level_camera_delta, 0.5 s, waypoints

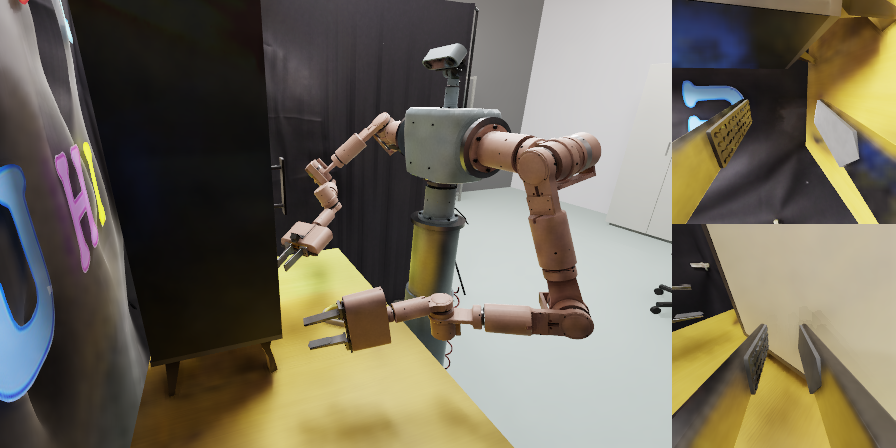R -166 479 942, -49 32 -81, -85 0 52, 28. L -57 519 664, -97 17 -15, 17 99 3, 62. Camera 724, 0 34 94, 100 0 0

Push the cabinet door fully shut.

R517507557497498503522 L500501500499500500498
